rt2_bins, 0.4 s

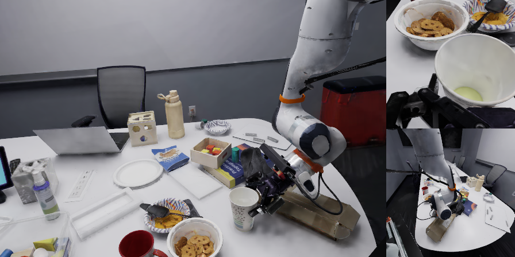R 445 159 78, 34 78 -53, 92 -39 0, 87. Camera 14 595 618, 77 -49 -41, -57 -82 -8

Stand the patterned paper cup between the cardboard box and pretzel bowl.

0 116 99 148 128 128 128 0
